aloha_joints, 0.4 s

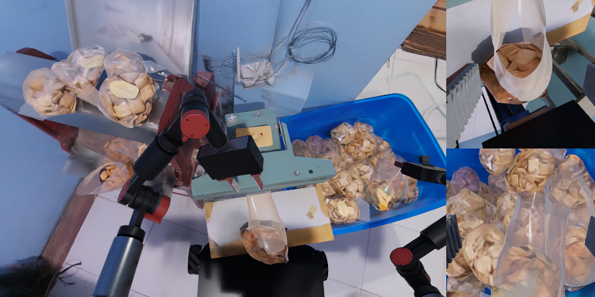R joints 135 -87 -40 -77 -5 92 -41, 538 -529 -102, 52 8 -85, -8 -99 -15, 70. L joints -160 -93 130 -74 -87 114 -72, 374 92 177, -40 -43 -81, 6 -89 45, 62. Camera 211 132 895, 35 4 -94, 4 -100 -3
[-2.794, -1.627, 2.265, -1.297, -1.523, 1.998, -1.256, 0.88, 2.353, -1.516, -0.691, -1.342, -0.084, 1.600, -0.718, 1.00]

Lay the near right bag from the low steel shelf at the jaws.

done
